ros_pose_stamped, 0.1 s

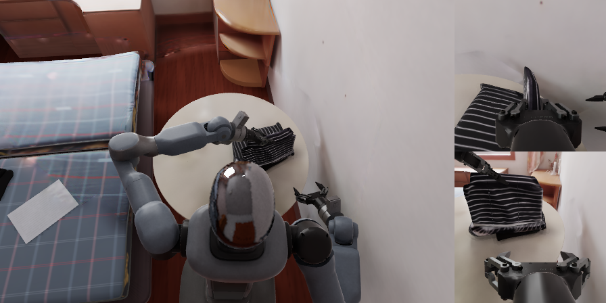R 302 -326 481, 79 22 -57, 27 -96 0, 103. L 484 -180 562, 18 -80 -57, -87 -40 29, 24. Camera -145 36 1622, 47 -1 -88, 1 -100 2
right_pose: {position: {x: 0.3020, y: -0.3256, z: 0.4807}, orientation: {x: -0.877, y: -0.120, z: -0.461, w: 0.064}}
right_gripper: {position: 0.1032}
left_pose: {position: {x: 0.4843, y: -0.1803, z: 0.5618}, orientation: {x: 0.778, y: -0.422, z: 0.305, w: 0.351}}
left_gripper: {position: 0.0244}

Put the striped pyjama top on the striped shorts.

left_pose: {position: {x: 0.5190, y: -0.1639, z: 0.5508}, orientation: {x: 0.789, y: -0.366, z: 0.256, w: 0.422}}
left_gripper: {position: 0.0000}
